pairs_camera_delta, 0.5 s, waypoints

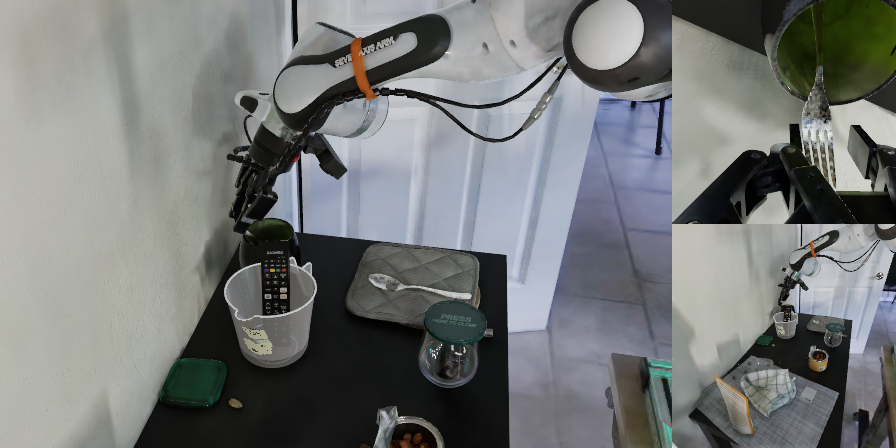R -160 -7 1148, -47 80 37, 29 54 -79, 41. Camera 785, 0 -82 -57

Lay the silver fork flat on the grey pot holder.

position x=-2 y=-2 z=+0 rotation rx=+0.1 ry=+0.2 rz=+0.2 grip=-41
